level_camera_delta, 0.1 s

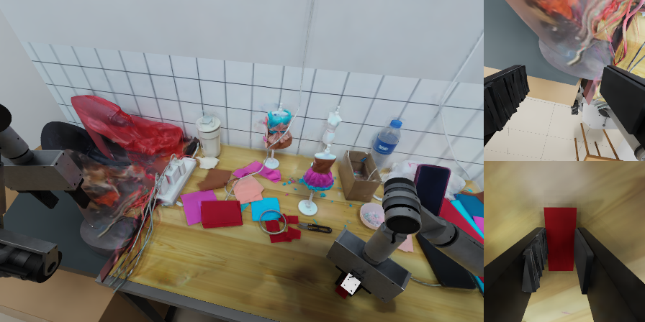R 273 633 211, 0 100 0, -71 0 71, 26. L -438 478 354, 0 100 8, 100 0 1, 72. Base. Camera 648, 0 69 73, 100 -1 0

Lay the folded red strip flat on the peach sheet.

R487477503500500499497 L500500500500500500500 B500500500
